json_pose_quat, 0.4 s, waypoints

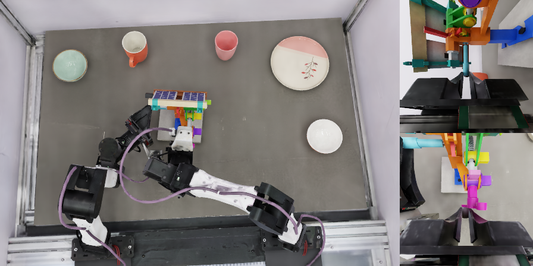R 281 31 114, 76 -11 -64, -13 -99 2, 15. L 416 132 143, 63 -78 0, 0 0 -100, 15. Camera -14 -11 1441, 26 -1 -97, -5 -100 0
{"right": {"position": [0.281, 0.031, 0.114], "rotation": [0.037, 0.903, -0.056, 0.424], "gripper": 0.015}, "left": {"position": [0.416, 0.132, 0.143], "rotation": [0.236, -0.234, 0.668, -0.666], "gripper": 0.015}}

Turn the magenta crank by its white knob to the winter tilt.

{"right": {"rotation": [0.036, 0.904, -0.055, 0.422], "gripper": 0.013}, "left": {"position": [0.417, 0.134, 0.141], "rotation": [0.243, -0.246, 0.665, -0.662], "gripper": 0.000}}
